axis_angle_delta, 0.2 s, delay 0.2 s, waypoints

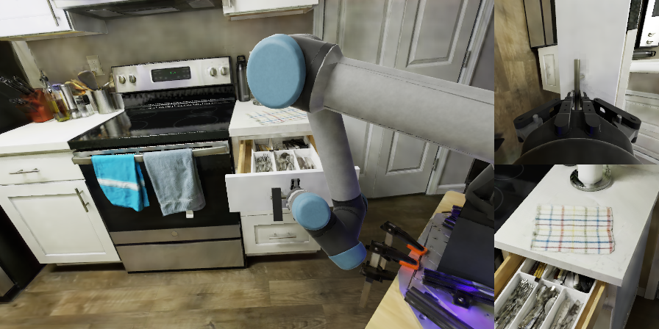R 469 75 -135, 64 -61 -47, 35 -32 88, 12. Camera 55 609 333, 69 -57 -45, -67 -74 -8

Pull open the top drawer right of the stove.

position: -0.4 0.5 0.1; rotation: -0.52 -0.49 0.70 0.5; gripper: 4.0
